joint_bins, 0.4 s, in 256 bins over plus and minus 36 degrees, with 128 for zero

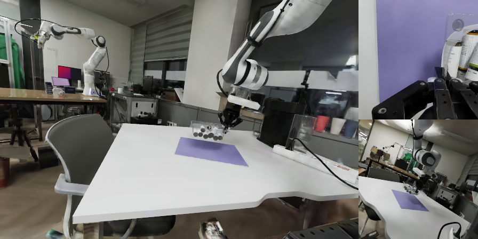R joints -15 30 8 -114 8 145 4, 619 -50 112, 5 14 -99, 32 94 15, 4. Camera -13 387 287, 94 -28 -20, -26 -96 12

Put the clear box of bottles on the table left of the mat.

140 125 130 122 126 133 145 0
